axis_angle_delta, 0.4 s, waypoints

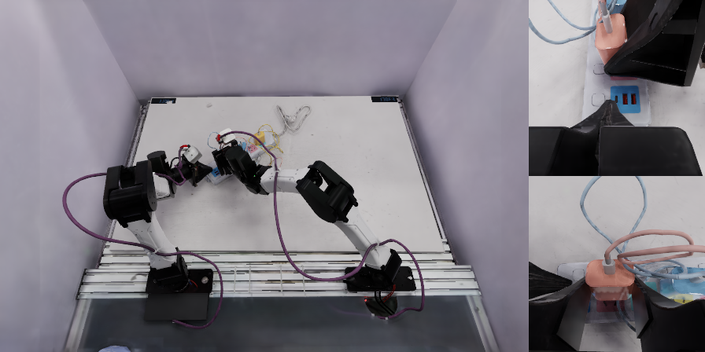R 423 192 68, 76 56 -32, 58 -81 -3, 43. L 389 244 49, 58 -77 -27, -80 -61 1, 0. Camera -182 25 946, 51 2 -86, -1 -100 -2

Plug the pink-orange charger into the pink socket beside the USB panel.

right position: -0.6 0.5 -0.4; rotation: 0.87 -0.36 0.34 2.6; gripper: 0.0
left position: -0.8 0.4 -2.2; rotation: 0.22 0.90 0.37 5.5
